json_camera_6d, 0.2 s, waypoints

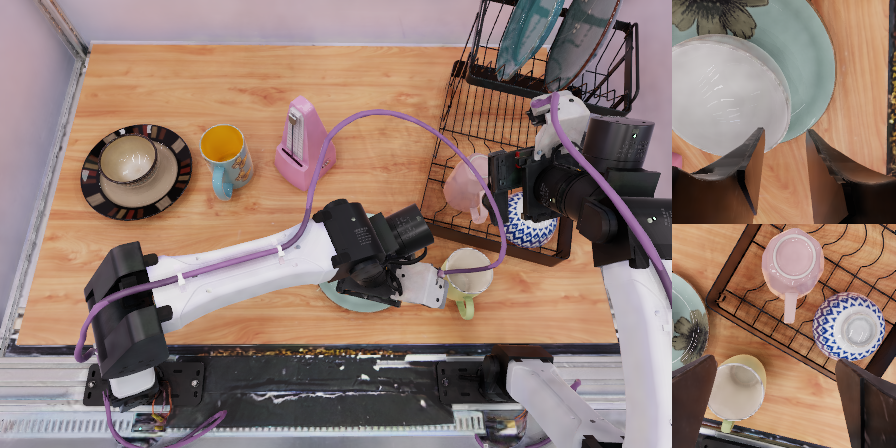R 269 -49 653, -18 -35 92, 97 -24 9, 85. L 41 91 731, 24 34 91, -26 92 -28, 30. Camera 819, 2 -37 -93
{"right": {"position": [0.269, -0.049, 0.653], "rotation": [-0.188, -0.907, -0.378, 0.966, -0.239, 0.094], "gripper": 0.085}, "left": {"position": [0.041, 0.091, 0.731], "rotation": [0.935, 0.165, -0.314, -0.258, 0.924, -0.281], "gripper": 0.030}}

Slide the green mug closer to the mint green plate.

{"right": {"position": [0.269, -0.049, 0.653], "rotation": [-0.188, -0.907, -0.377, 0.966, -0.240, 0.094], "gripper": 0.086}, "left": {"position": [-0.004, 0.086, 0.663], "rotation": [0.938, 0.156, -0.309, -0.248, 0.926, -0.283], "gripper": 0.030}}
